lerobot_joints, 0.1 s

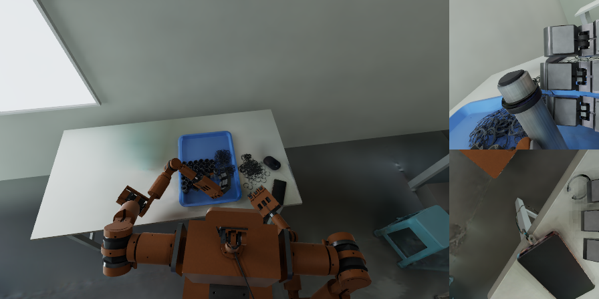R joints 72 -103 -101 -115 -155 -37 111, 318 -185 43, -23 -43 -87, -93 36 7, 86, tips -130 -42 140, -189 -136 121, -167 -169 125, -141 -194 112. L joints -127 -76 -57 54 -86 -89 6, 541 105 66, 98 -17 -10, -15 -97 20, 26, tips -135 63 125, -126 99 122, -98 121 122, -74 144 110. Camera -166 12 1399, 56 4 -83, 6 -100 0
{"right_j1.pos": 71.9, "right_j2.pos": -102.9, "right_j3.pos": -100.7, "right_j4.pos": -114.5, "right_j5.pos": -155.3, "right_j6.pos": -37.4, "right_j7.pos": 111.0, "right_grip.pos": 75, "right_thumb_x.pos": -130.0, "right_thumb_y.pos": -41.8, "right_thumb_z.pos": 140.5, "right_index_x.pos": -189.5, "right_index_y.pos": -136.1, "right_index_z.pos": 121.1, "right_middle_x.pos": -167.2, "right_middle_y.pos": -168.5, "right_middle_z.pos": 124.8, "right_ring_x.pos": -140.9, "right_ring_y.pos": -193.6, "right_ring_z.pos": 112.1, "left_j1.pos": -127.3, "left_j2.pos": -76.3, "left_j3.pos": -56.9, "left_j4.pos": 53.7, "left_j5.pos": -85.6, "left_j6.pos": -89.3, "left_j7.pos": 6.0, "left_grip.pos": 22, "left_thumb_x.pos": -134.8, "left_thumb_y.pos": 63.4, "left_thumb_z.pos": 125.1, "left_index_x.pos": -126.4, "left_index_y.pos": 98.7, "left_index_z.pos": 122.1, "left_middle_x.pos": -98.3, "left_middle_y.pos": 120.9, "left_middle_z.pos": 121.6, "left_ring_x.pos": -74.0, "left_ring_y.pos": 144.3, "left_ring_z.pos": 110.1}

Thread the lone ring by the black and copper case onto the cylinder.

{"right_j1.pos": 71.1, "right_j2.pos": -104.4, "right_j3.pos": -100.8, "right_j4.pos": -114.4, "right_j5.pos": -156.9, "right_j6.pos": -36.9, "right_j7.pos": 110.9, "right_grip.pos": 75, "right_thumb_x.pos": -129.8, "right_thumb_y.pos": -42.6, "right_thumb_z.pos": 140.0, "right_index_x.pos": -189.3, "right_index_y.pos": -136.1, "right_index_z.pos": 121.4, "right_middle_x.pos": -166.6, "right_middle_y.pos": -168.1, "right_middle_z.pos": 125.0, "right_ring_x.pos": -140.5, "right_ring_y.pos": -193.2, "right_ring_z.pos": 112.3, "left_j1.pos": -127.0, "left_j2.pos": -76.3, "left_j3.pos": -56.9, "left_j4.pos": 53.8, "left_j5.pos": -85.6, "left_j6.pos": -89.0, "left_j7.pos": 6.1, "left_grip.pos": 21, "left_thumb_x.pos": -134.3, "left_thumb_y.pos": 62.7, "left_thumb_z.pos": 125.8, "left_index_x.pos": -126.5, "left_index_y.pos": 98.7, "left_index_z.pos": 122.3, "left_middle_x.pos": -98.3, "left_middle_y.pos": 120.9, "left_middle_z.pos": 121.7, "left_ring_x.pos": -74.0, "left_ring_y.pos": 144.3, "left_ring_z.pos": 110.1}
